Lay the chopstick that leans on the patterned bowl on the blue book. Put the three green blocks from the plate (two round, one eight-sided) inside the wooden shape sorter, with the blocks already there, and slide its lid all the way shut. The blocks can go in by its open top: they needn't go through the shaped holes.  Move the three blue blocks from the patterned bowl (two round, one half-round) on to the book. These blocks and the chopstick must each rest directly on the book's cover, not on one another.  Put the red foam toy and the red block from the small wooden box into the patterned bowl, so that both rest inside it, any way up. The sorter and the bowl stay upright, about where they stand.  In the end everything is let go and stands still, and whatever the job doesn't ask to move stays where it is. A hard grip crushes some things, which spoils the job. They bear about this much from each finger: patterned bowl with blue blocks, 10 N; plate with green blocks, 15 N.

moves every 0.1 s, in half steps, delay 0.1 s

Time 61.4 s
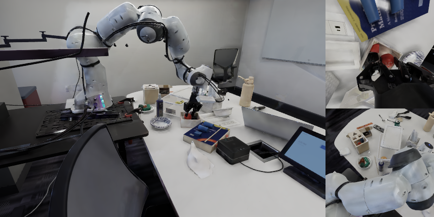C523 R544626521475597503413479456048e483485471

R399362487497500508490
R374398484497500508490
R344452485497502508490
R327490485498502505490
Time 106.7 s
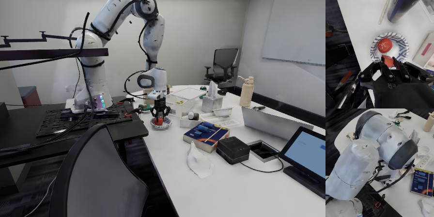C523 R494633513499600501598500517038e473466505

R505520502
R505518502
R504518500
R504518500
R504514500
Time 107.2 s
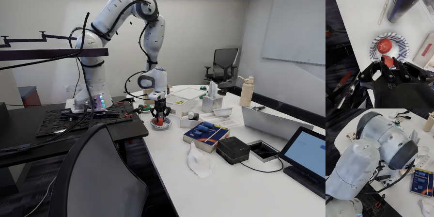C523 R495634513499600501598500517038e474467505

R503508501500500500514
R501504502500500500512
R500498500500500500512
R500496500500500500506
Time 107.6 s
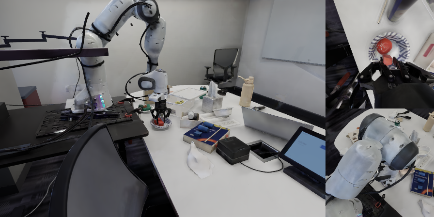C523 R495636513499600501598501517046e475469505

R500496500
R500496500
R499496498
R499496498
R499496498
R497496499
R499496498
R497496499
R497496499
R497496499
R497496499
R497496499
R497496499
R497496499
hold
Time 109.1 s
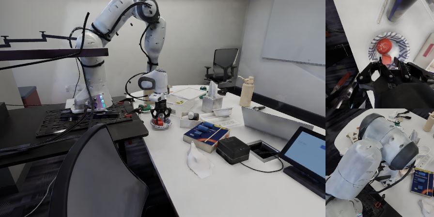C523 R495636513499600501598500517049e475469505

hold
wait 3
R501486502
R501470502
R501436502
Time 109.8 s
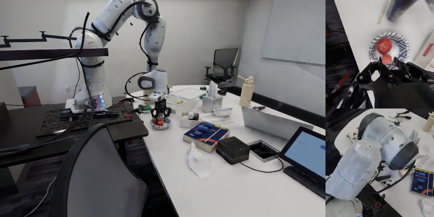C523 R495635513500600501598500517049e474467505

R496406501
R491370504501496502500
R486340508501492504500
R468330523505480507513
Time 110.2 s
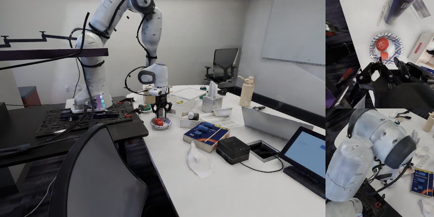C523 R496624513500600502598500519049e466457504

R452328537509470507513
R432360556510464509511
R415392564510462509500
R398440580511454511500
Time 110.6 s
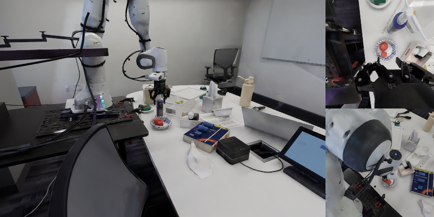C523 R491602518496600505594502533063e444439503

R387474597511448513500
R391502619513444517500
R399516635513440518500
R423522651512440519500
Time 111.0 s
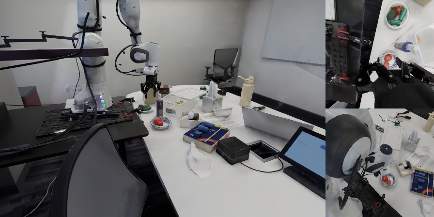C523 R475597531489599508581505558063e433434502

R443528665510440522500
R467534677509444522500
R484540684507446523500
R492550670504452522500
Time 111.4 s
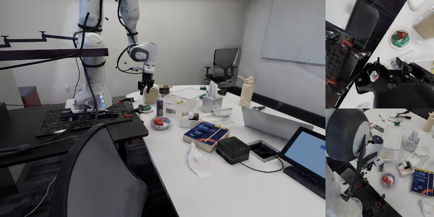C523 R465598553478597507558507581063e435436509

R493560657503458520500
R487580623501468519500
R480596593499474515500
R477598562499484513500
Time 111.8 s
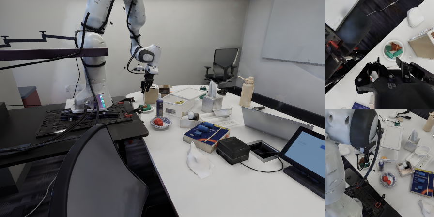C523 R463603572470595503539509592063e443444518

R475594542499492509500
R484578532500496504500
R489562528
R495542526
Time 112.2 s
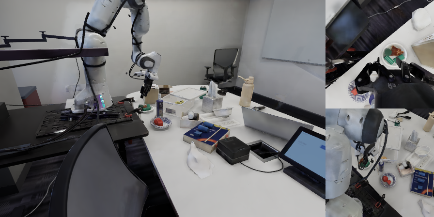C523 R459614576466594500534512593063e450452525

R499528524
R502520523
R502518523
R502518521
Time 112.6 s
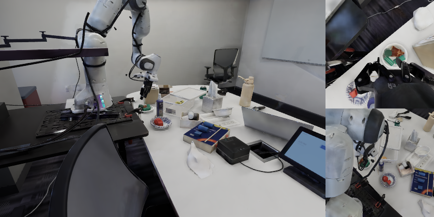C523 R459616576466594500534512593063e452454526

R500518517
R500516511
R501510504
R504504499
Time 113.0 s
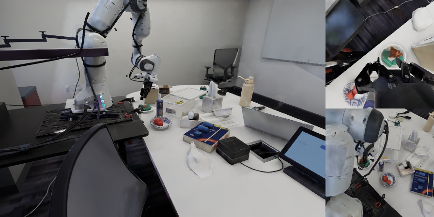C523 R458618579466594501533511594063e453456528

R504500499
R502496499
R499496498
R497496499
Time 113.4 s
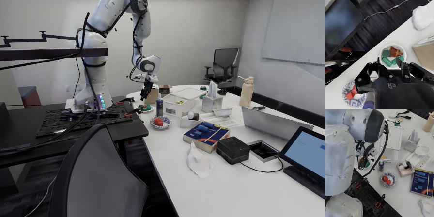C523 R459619579466594501533511594063e453457528

R497496499
R497496499
R497496499
R499496498
R499496498
R499496498
R499496498
R499496498
R499496498
R499496498
R499496496
R499496496
R497498497
R497498497
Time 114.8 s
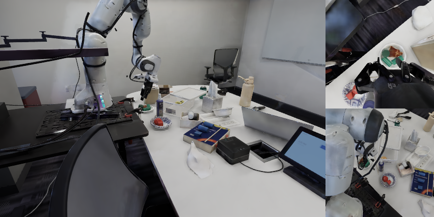C523 R459619579466594501534511594063e453457528

hold
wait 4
R494516500
R489530500501502502500
R481550501
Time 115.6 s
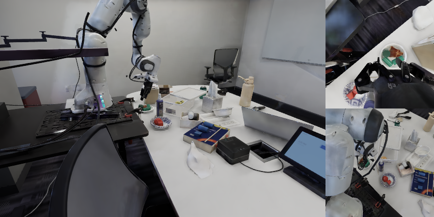C523 R458619578466594500533512594063e453457528

R476570505501504502500
R476578509
R477580513502506499500
R483572517
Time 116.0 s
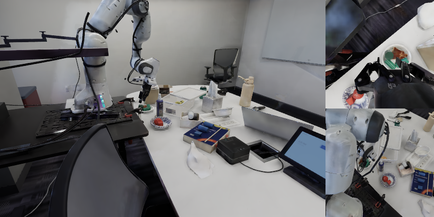C523 R455625576466594499534513593063e455460531

R489564521
R493552522
R496544523
R500534522
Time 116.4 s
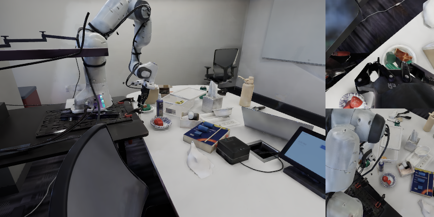C523 R453631576466594500535513593063e457465533

R501526519
R503522518
R503520518
R503520518
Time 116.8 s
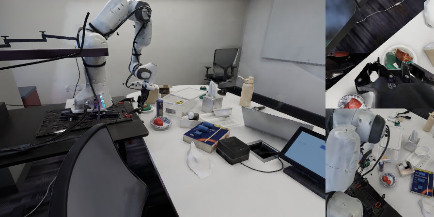C523 R452632577466594500535513593063e458467534

R500520517
R499518515
R499514509
R500508506501502502460
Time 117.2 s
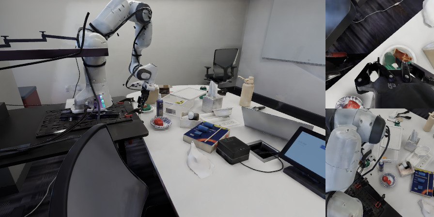C523 R452634578466594501536512593063e458468535

R501502502501500502460
R503498501501500502460
R499496498500500500460
R499496498500500500460
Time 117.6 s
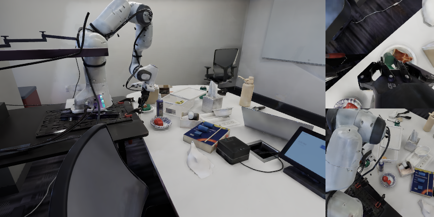C523 R453635579466594501537512592040e459470535

R499496496500498500461
R499496496500498500461
R499496496500498500461
R499496496
R499496496
R499496496
R499496496
R499496496
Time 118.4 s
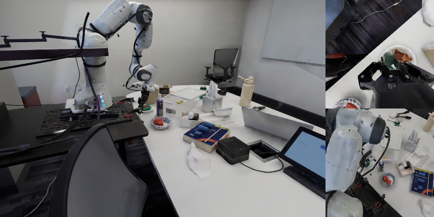C523 R453635579466594502536512592039e459470535

R500496496
R500496496
R500496496
R500496496
R501496497
hold
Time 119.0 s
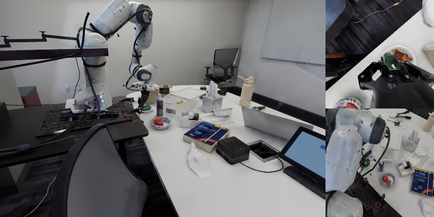C523 R452635579466594501536512593039e459470535

hold
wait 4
R499486498
R499470498
R500444500
